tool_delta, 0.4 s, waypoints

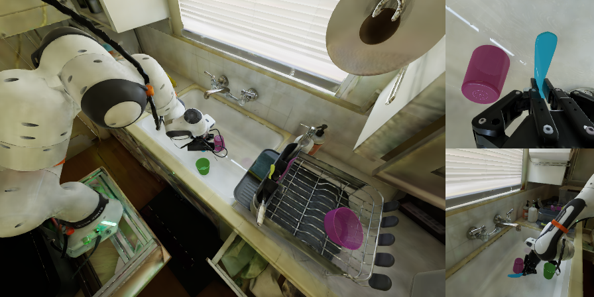R -111 761 614, 3 93 38, -100 3 1, 15. Camera 837, 0 81 59, 100 0 0

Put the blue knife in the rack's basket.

R534441327504503520485
